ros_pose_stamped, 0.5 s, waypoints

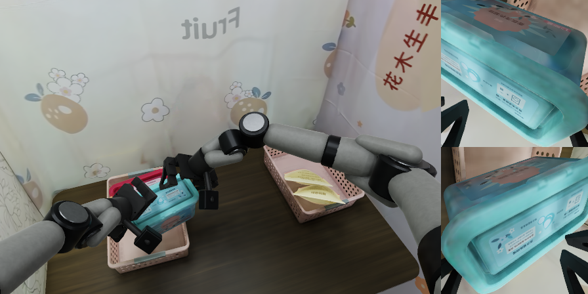R 461 102 217, 9 60 -79, -13 80 59, 90. L 430 204 211, 49 -31 -81, -36 78 -52, 90. Camera 32 109 831, 64 -18 -75, -27 -96 0
right_pose: {position: {x: 0.4608, y: 0.1021, z: 0.2165}, orientation: {x: -0.045, y: 0.945, z: 0.316, w: 0.064}}
right_gripper: {position: 0.0900}
left_pose: {position: {x: 0.4298, y: 0.2041, z: 0.2113}, orientation: {x: -0.247, y: 0.919, z: -0.225, w: 0.207}}
left_gripper: {position: 0.0900}

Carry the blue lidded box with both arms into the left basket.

right_pose: {position: {x: 0.4514, y: 0.1650, z: 0.1996}, orientation: {x: -0.048, y: 0.941, z: 0.329, w: 0.061}}
right_gripper: {position: 0.0898}
left_pose: {position: {x: 0.4314, y: 0.2520, z: 0.1947}, orientation: {x: -0.248, y: 0.919, z: -0.228, w: 0.205}}
left_gripper: {position: 0.0896}
